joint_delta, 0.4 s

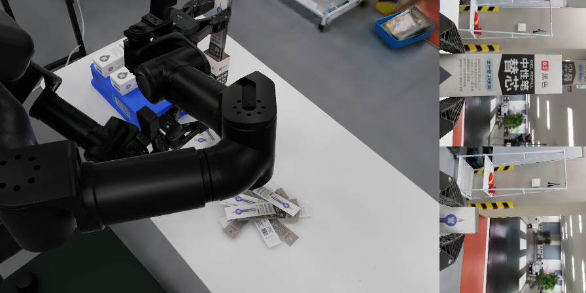R joints -94 -31 103 -119 -91 -12 -82, 572 14 404, 98 10 -16, 10 -100 -2, 34. L joints -36 19 -87 -74 30 -29 73, 525 10 139, 100 2 9, 2 -100 1, 55. Camera -43 -610 1064, 42 43 -80, 72 -69 1

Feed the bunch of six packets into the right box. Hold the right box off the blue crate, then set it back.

R618512527536616471498488 L500500500500500500500494
